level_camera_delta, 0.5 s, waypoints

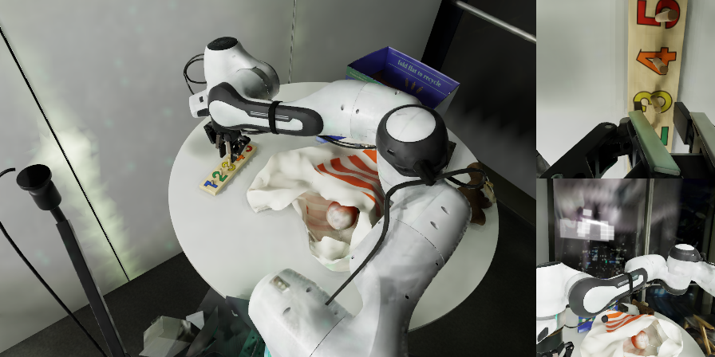R -97 813 793, 0 100 -3, 86 -2 -52, 33. Camera 868, 1 75 66, 100 -2 0

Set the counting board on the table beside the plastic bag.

R497522500503500501501
